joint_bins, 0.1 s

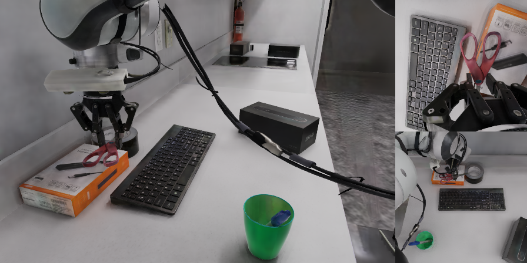R joints 1 43 -19 -69 13 112 59, 734 -161 91, -1 -1 -100, 97 23 -1, 29. Camera 400 334 380, 24 -87 -42, -96 -27 0

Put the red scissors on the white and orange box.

128 136 129 142 130 122 139 0
